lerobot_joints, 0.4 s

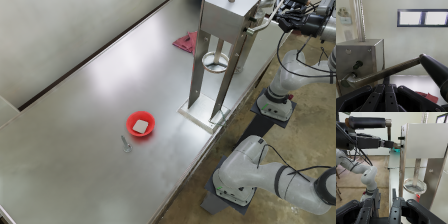R joints 14 -75 -35 -140 40 80 -75, 168 -254 624, 7 96 -28, 100 -7 0, 30. L joints -10 -62 -49 -120 23 123 -64, 184 -114 700, 99 -4 -17, -4 -100 0, 0. Camera 86 706 1198, 31 -42 -85, -81 -58 -1
{"right_j1.pos": 14.1, "right_j2.pos": -74.6, "right_j3.pos": -34.8, "right_j4.pos": -140.2, "right_j5.pos": 40.1, "right_j6.pos": 80.3, "right_j7.pos": -74.9, "right_grip.pos": 34, "left_j1.pos": -10.2, "left_j2.pos": -61.8, "left_j3.pos": -48.9, "left_j4.pos": -119.7, "left_j5.pos": 23.0, "left_j6.pos": 123.0, "left_j7.pos": -64.4, "left_grip.pos": 0}

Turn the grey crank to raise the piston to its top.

{"right_j1.pos": 14.1, "right_j2.pos": -74.6, "right_j3.pos": -34.8, "right_j4.pos": -140.2, "right_j5.pos": 40.1, "right_j6.pos": 80.3, "right_j7.pos": -74.9, "right_grip.pos": 34, "left_j1.pos": -10.1, "left_j2.pos": -60.7, "left_j3.pos": -48.5, "left_j4.pos": -118.2, "left_j5.pos": 23.0, "left_j6.pos": 122.5, "left_j7.pos": -63.8, "left_grip.pos": 0}
